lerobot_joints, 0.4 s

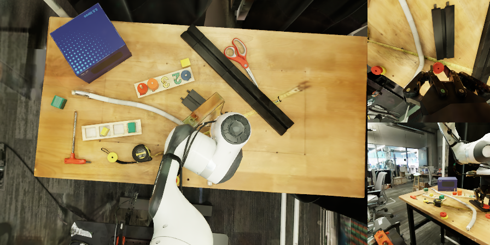R joints -1 25 -15 -114 10 138 110, 592 -164 56, 2 1 -100, 74 -67 1, 35. Camera 547 -51 1023, 6 1 -100, 12 -99 0
{"j1.pos": -1.2, "j2.pos": 25.1, "j3.pos": -14.9, "j4.pos": -113.7, "j5.pos": 9.8, "j6.pos": 138.2, "j7.pos": 109.8, "grip.pos": 43}

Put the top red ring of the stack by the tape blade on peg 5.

{"j1.pos": 2.0, "j2.pos": 24.7, "j3.pos": -11.7, "j4.pos": -109.4, "j5.pos": 6.0, "j6.pos": 133.1, "j7.pos": 104.3, "grip.pos": 0}
